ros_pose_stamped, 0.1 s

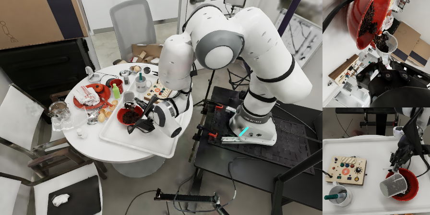R 594 21 150, 86 -50 -15, 38 40 83, 27. Camera 217 620 879, 23 -61 -75, -93 -36 0
pose: {position: {x: 0.5938, y: 0.0205, z: 0.1496}, orientation: {x: 0.523, y: 0.547, z: 0.154, w: 0.635}}
gripper: {position: 0.0268}

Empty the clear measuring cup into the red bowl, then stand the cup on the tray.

pose: {position: {x: 0.6020, y: 0.0347, z: 0.1549}, orientation: {x: 0.448, y: 0.574, z: 0.105, w: 0.677}}
gripper: {position: 0.0001}
